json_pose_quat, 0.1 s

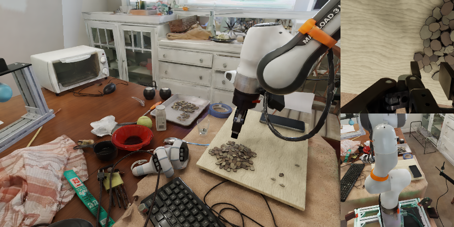R 487 -59 92, 6 -1 -100, -11 99 -1, 27. Camera 382 535 501, 46 -73 -51, -85 -53 0
{"arm": {"position": [0.487, -0.059, 0.092], "rotation": [0.030, -0.056, 0.998, -0.005], "gripper": 0.027}}

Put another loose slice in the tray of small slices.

{"arm": {"position": [0.431, -0.037, 0.100], "rotation": [0.025, -0.079, 0.997, -0.007]}}
